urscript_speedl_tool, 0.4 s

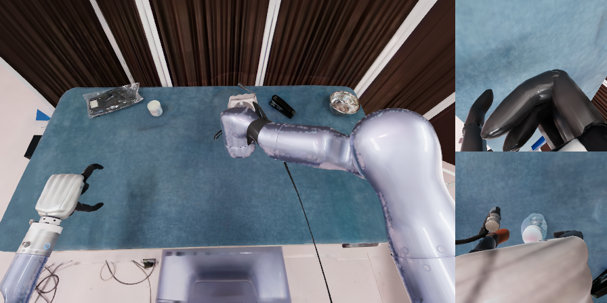R 34 547 399, -20 98 -6, 10 8 99, 68, tips 1 83 132, -7 139 150, -15 76 83, -32 81 78, -49 78 72. L -364 575 195, 43 80 41, 0 -46 89, 95, tips 10 70 139, 22 153 144, 24 81 83, 41 86 74, 58 82 68. Camera 725, 1 88 48, 100 -1 0

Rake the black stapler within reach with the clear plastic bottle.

speedl(in_tool([-0.005, 0.001, 0.015, 0.00, 0.00, 0.00]), a=5) # right
rq_move(195) # right
set_thumb([0.003, 0.026, -0.035]) # right
set_index([-0.006, -0.047, -0.006]) # right
set_middle([0.000, 0.000, 0.000]) # right
set_ring([0.000, 0.000, 0.000]) # right
set_little([0.000, 0.000, 0.000]) # right
speedl(in_tool([0.000, 0.000, 0.000, 0.00, 0.00, 0.00]), a=5) # left
rq_move(0) # left
set_thumb([0.000, 0.000, 0.000]) # left
set_index([0.000, 0.000, 0.000]) # left
set_middle([0.000, 0.000, 0.000]) # left
set_ring([0.000, 0.000, 0.000]) # left
set_little([0.000, 0.000, 0.000]) # left
